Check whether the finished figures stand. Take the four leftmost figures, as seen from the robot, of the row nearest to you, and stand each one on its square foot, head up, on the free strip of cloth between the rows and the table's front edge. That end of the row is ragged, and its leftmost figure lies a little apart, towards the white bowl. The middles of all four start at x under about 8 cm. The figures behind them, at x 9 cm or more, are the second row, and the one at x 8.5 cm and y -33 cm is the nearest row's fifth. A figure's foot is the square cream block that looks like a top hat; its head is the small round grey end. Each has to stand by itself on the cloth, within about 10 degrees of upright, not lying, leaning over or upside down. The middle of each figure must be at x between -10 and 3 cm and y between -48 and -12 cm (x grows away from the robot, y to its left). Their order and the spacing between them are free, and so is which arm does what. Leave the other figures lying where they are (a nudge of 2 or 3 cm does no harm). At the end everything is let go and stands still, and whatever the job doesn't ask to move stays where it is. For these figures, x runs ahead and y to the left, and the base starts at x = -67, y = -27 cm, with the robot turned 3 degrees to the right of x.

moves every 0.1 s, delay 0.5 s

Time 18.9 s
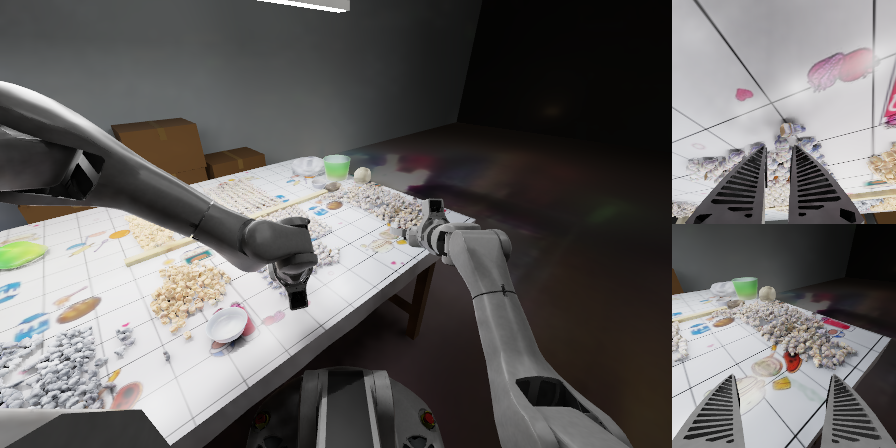C531 R561617437499547588600502500120e551591282 L467633396483576562404501473032e425509322 E500530

L498502499500500500494
L498502499500500501494
L499502499500500501494e504498501
L500501499500500500494
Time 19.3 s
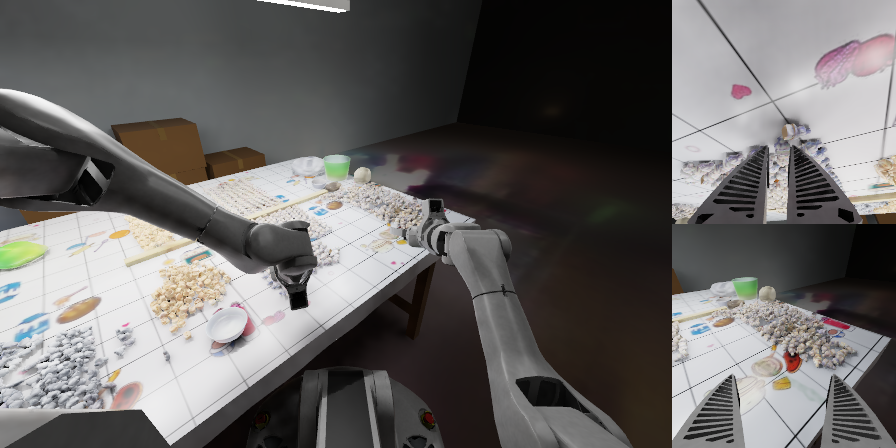C531 R561617437499547588600502500120e551591282 L467636399483576562404501473026e426511323 E500530

L500501499499500500495
L499501499499500500507
L499501498
L500501498
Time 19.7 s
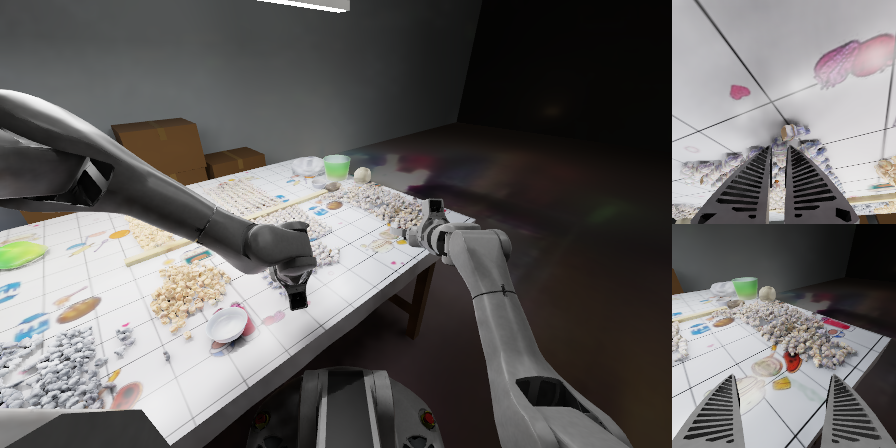C531 R561617437499547588600502500120e551591282 L466636399483576563404501473019e426511323 E500530

hold
hold
L500499499
L500496499
